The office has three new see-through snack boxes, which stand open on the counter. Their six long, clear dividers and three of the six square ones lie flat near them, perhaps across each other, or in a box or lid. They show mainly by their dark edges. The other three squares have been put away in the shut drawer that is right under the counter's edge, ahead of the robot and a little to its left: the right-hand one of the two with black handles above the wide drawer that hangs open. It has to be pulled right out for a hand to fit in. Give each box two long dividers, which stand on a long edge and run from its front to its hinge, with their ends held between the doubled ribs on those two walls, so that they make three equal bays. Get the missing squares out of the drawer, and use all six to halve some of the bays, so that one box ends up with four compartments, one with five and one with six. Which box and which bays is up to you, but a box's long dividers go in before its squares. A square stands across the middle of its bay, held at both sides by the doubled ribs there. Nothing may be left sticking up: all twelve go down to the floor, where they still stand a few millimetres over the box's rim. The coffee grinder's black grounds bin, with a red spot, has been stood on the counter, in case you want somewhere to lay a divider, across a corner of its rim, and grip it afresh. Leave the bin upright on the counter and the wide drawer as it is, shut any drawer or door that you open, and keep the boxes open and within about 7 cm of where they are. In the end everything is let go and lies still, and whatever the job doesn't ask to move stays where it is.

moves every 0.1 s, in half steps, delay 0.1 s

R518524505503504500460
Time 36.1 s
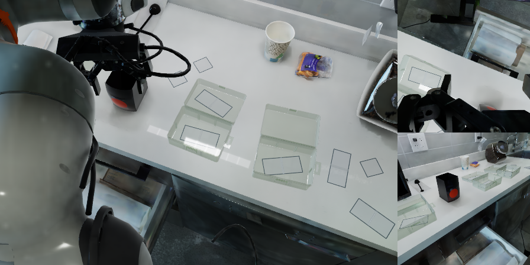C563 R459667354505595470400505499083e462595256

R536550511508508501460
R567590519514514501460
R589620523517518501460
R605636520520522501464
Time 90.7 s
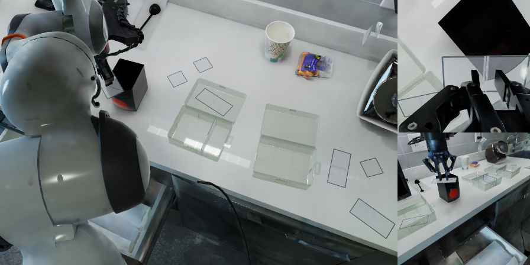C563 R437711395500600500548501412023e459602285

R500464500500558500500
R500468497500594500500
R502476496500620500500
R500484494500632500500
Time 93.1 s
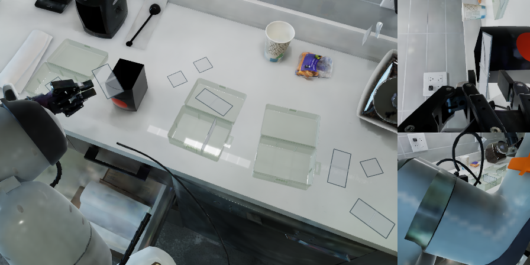C563 R430710391587502550498600501030e427618297

R498508507
R500502503
hold
R502506499
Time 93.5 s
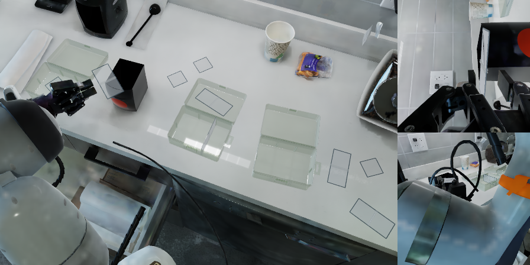C563 R429710392587499550499600503030e425621299

R500508497
R500508497
R500508497
R503508497
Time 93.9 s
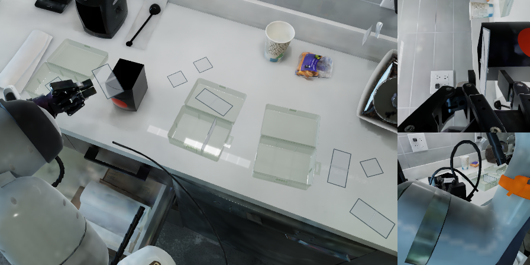C563 R429710392587499550500600503030e425622299

R503506497
R502504499
hold
R510504505
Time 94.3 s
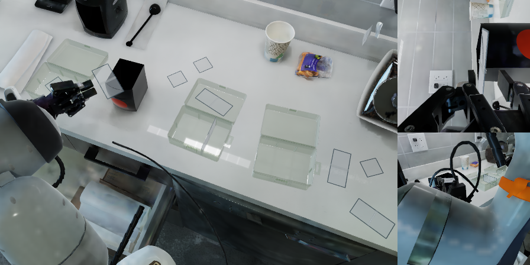C563 R430711392587499550501600502030e425622299

R521504511
R529504515
R533502519
R529500517
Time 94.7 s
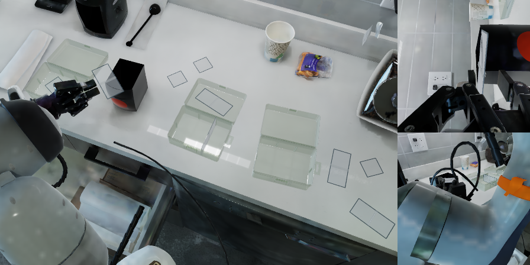C563 R433712393587499549501600501030e425622299

R523500517
R515498514
R509496511
R504496507
